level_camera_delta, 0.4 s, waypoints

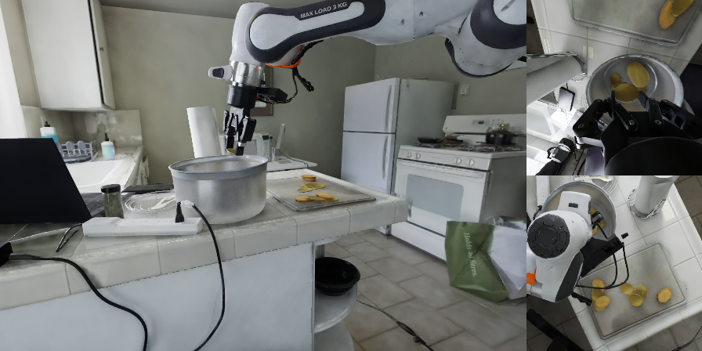R -81 80 733, -20 97 10, 51 19 -84, 57. Camera 243, -1 21 98, 100 3 0

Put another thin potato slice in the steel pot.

R454553471507479506490
